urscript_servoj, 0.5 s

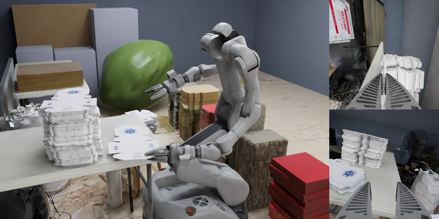R joints -145 -1 12 -161 -2 -13 9, 356 -258 169, 95 5 -32, 11 -98 19, 71. L joints 92 -8 -25 -94 -78 37 -24, 534 248 20, 98 -21 0, 0 0 100, 8. Camera 965 1687 814, -32 -88 -34, -94 34 0
servoj([-2.5237, -0.0197, 0.2069, -2.8041, -0.0286, -0.2303, 0.1492]) # right
rq_move(105) # right
servoj([1.5990, -0.1371, -0.4431, -1.6399, -1.3529, 0.6438, -0.4201]) # left
rq_move(238) # left

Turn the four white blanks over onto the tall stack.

servoj([-2.5111, -0.2673, 0.3483, -2.4896, -0.3963, 0.3051, 0.1039]) # right
rq_move(106) # right
servoj([1.7565, 0.0164, -0.4933, -1.9349, -1.6858, 0.9163, -0.1789]) # left
rq_move(252) # left
